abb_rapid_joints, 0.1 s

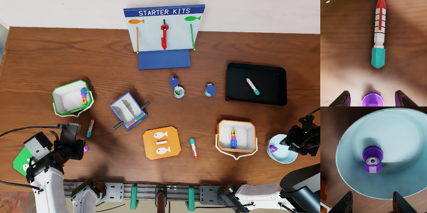R joints -46 108 81 -73 2 -11, 200 -481 100, -14 11 -98, -61 -80 0, 31. L joints 39 61 29 -40 20 40, 194 337 76, 44 -6 -90, -10 -99 2, 38. Camera 145 6 874, 25 1 -97, 3 -100 0
T_ROB_R: MoveAbsJ [-46.2,108.3,81.2,-73.0,2.1,-10.5], vmax, fine, tool0;
T_ROB_R: g_MoveTo 31.2;
T_ROB_L: MoveAbsJ [38.6,60.6,28.6,-40.4,19.7,40.3], vmax, fine, tool0;
T_ROB_L: g_MoveTo 37.8;

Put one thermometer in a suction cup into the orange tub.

T_ROB_R: g_MoveTo 30.3;
T_ROB_L: MoveAbsJ [40.6,58.0,26.2,-39.7,22.6,44.7], vmax, fine, tool0;
T_ROB_L: g_MoveTo 38.5;
